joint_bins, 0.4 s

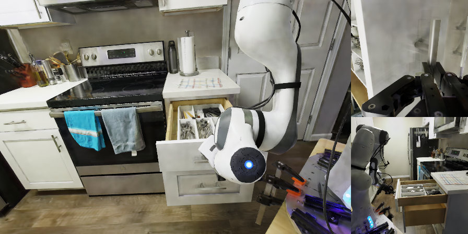R joints 8 28 35 -146 -92 115 79, 372 161 -135, 57 -52 -64, -47 44 -77, 13. Camera 68 607 326, 69 -58 -44, -67 -74 -7

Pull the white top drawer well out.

131 129 131 128 133 125 130 1
